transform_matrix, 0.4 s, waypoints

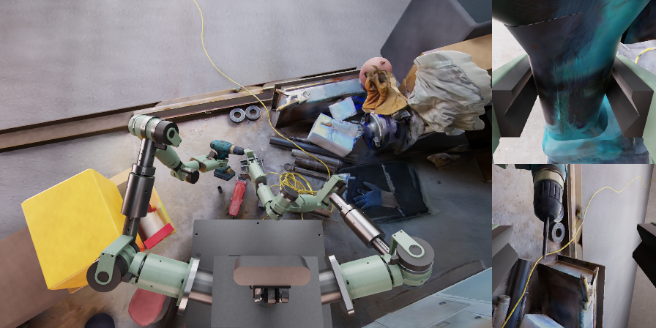R 437 47 434, 79 27 -55, 55 11 83, 71. L 523 174 222, 46 -47 -75, -53 -83 18, 42. Camera 2 56 1491, 36 0 -93, 1 -100 1
right matrix: -0.280 0.545 0.790 0.437 0.958 0.108 0.266 0.047 0.060 0.831 -0.552 0.434; gripper: 0.071
left matrix: 0.707 -0.534 0.464 0.523 -0.316 -0.826 -0.468 0.174 0.633 0.184 -0.752 0.222; gripper: 0.042

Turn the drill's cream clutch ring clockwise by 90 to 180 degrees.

right matrix: -0.276 0.547 0.790 0.436 0.959 0.107 0.261 -0.024 0.059 0.830 -0.555 0.494; gripper: 0.072
left gripper: 0.000
